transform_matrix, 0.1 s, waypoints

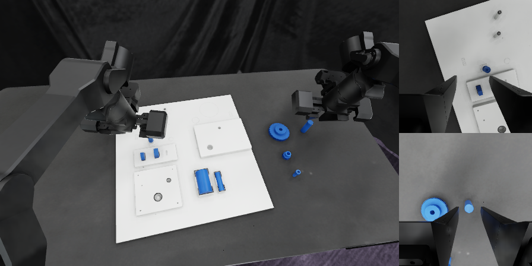R 452 -383 74, 20 -6 -98, -28 -96 0, 33. L 479 123 79, 23 -5 -97, -26 -97 -1, 50. Camera 171 22 537, 51 -12 -85, -18 -98 4
right matrix: 0.937 -0.283 0.204 0.452 -0.277 -0.959 -0.056 -0.383 0.212 -0.005 -0.977 0.074; gripper: 0.033
left matrix: 0.938 -0.259 0.232 0.479 -0.254 -0.966 -0.054 0.123 0.238 -0.008 -0.971 0.079; gripper: 0.050

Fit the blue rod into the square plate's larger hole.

right matrix: 0.935 -0.288 0.205 0.453 -0.283 -0.958 -0.056 -0.382 0.213 -0.005 -0.977 0.074; gripper: 0.034
left matrix: 0.936 -0.266 0.228 0.479 -0.260 -0.964 -0.059 0.129 0.236 -0.005 -0.972 0.082
